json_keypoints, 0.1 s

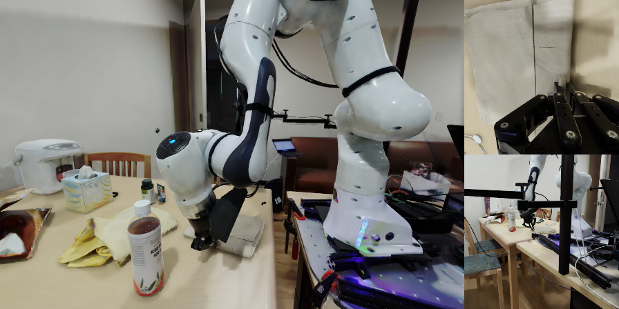R 390 65 20, -11 -39 -91, 24 88 -41, 9. Camera 272 508 390, 15 -96 -23, -99 -15 1
{"arm": {"points": [403.6, 112.0, 129.9, 386.5, 52.0, 26.4, 393.6, 77.8, 14.4]}}

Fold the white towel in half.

{"arm": {"points": [391.6, 78.4, 180.2, 382.6, 44.4, 65.0, 387.5, 63.3, 60.8]}}
